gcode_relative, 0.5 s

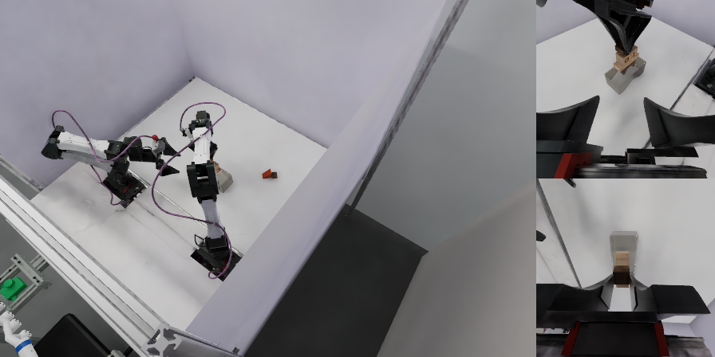R 274 -11 164, -2 32 -95, 100 1 -1, 30. L 180 89 156, 65 -71 -26, -73 -68 1, 90. Camera -210 -711 1301, 42 31 -85, 59 -81 0

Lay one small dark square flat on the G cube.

T1 G91 G1 X0.0 Y0.4 Z0.1 A0.0 B0.0 C0.0 S23.2
T2 G91 G1 X0.0 Y0.0 Z0.0 A0.0 B0.0 C0.0 S90.8
